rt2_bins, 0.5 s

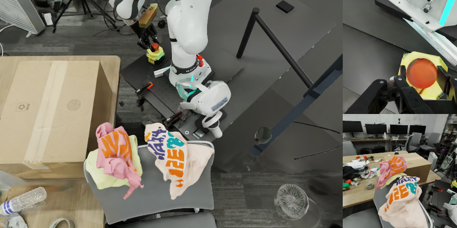R 18 -194 112, -26 49 -83, 88 47 1, 42. Camera 524 535 1093, -29 -35 -89, -76 65 0

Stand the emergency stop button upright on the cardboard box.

0 187 116 200 128 127 158 248
